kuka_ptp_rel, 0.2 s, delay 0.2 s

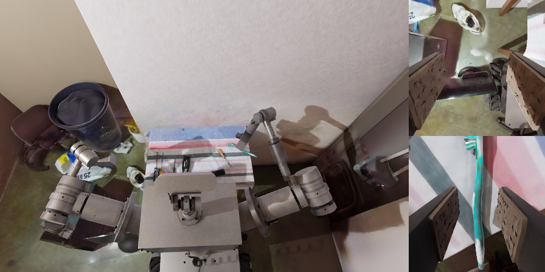R joints 120 -91 -86 -94 31 113 -31, 418 -268 48, 3 13 -99, 83 -55 -5, 31. L joints 87 85 -82 -137 -28 118 -39, 286 443 143, 17 0 -99, -2 -100 0, 50. Camera -191 -49 1241, 50 -1 -87, -3 -100 -1

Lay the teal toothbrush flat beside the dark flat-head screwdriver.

R: PTP_REL {A1 -0.50, A2 -0.09, A3 -0.23, A4 0.78, A5 -0.08, A6 -1.12, A7 -0.45}
R: GRIP(15.0)
L: GRIP(49.4)
